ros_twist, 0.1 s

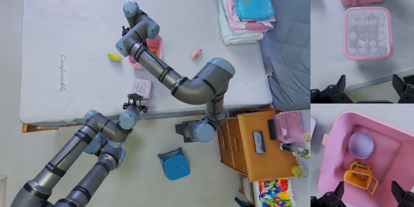R 617 -18 187, -3 -18 -98, 97 25 -7, 88. L 215 59 171, 34 -9 -93, -25 -97 0, 88. Camera 90 -6 1091, 13 -5 -99, -9 -100 4

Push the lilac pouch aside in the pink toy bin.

right_twist: {linear: {x: 0.004, y: -0.003, z: -0.045}, angular: {x: 0.00, y: 0.08, z: 0.00}}
right_gripper: {position: 0.066}
left_twist: {linear: {x: 0.000, y: 0.000, z: 0.000}, angular: {x: 0.00, y: 0.00, z: 0.00}}
left_gripper: {position: 0.088}
